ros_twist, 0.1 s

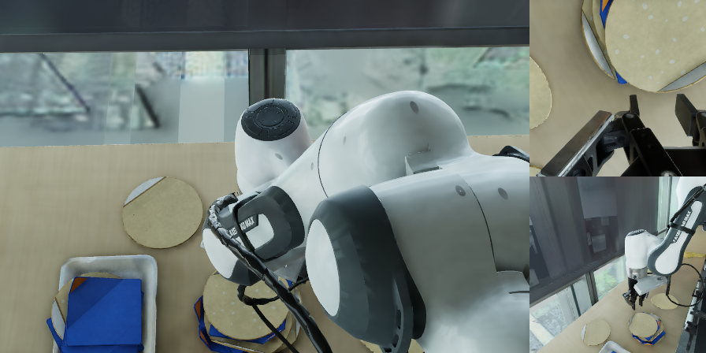R 572 176 75, 0 0 -100, 38 92 0, 40. Camera -10 190 1211, 53 0 -85, -1 -100 0

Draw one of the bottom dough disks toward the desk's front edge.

twist: {linear: {x: 0.008, y: -0.125, z: -0.020}, angular: {x: 0.01, y: 0.01, z: 0.19}}
gripper: {position: 0.040}
